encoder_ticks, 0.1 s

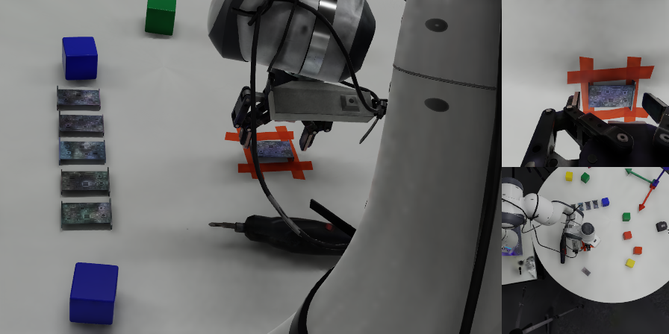R joints -3 31 -7 -123 10 153 -17, 557 -104 15, 0 1 -100, 3 100 1, 84. Camera -121 205 701, 65 -27 -71, -19 -96 20
2019,2399,1963,654,2163,3794,1859,84

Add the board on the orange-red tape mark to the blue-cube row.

2022,2404,1962,657,2154,3795,1857,84
